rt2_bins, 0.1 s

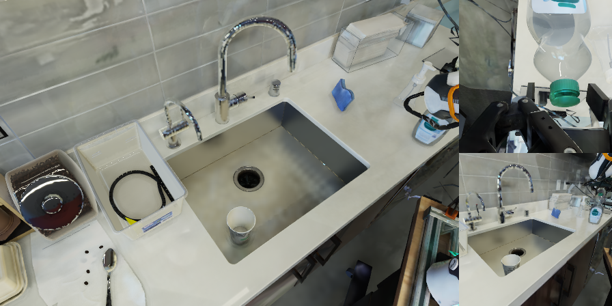R 179 -431 383, -19 -60 -78, 96 -29 -2, 59. Camera 412 491 931, 32 -54 -78, -86 -51 0

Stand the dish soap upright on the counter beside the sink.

0 128 128 128 128 128 128 86
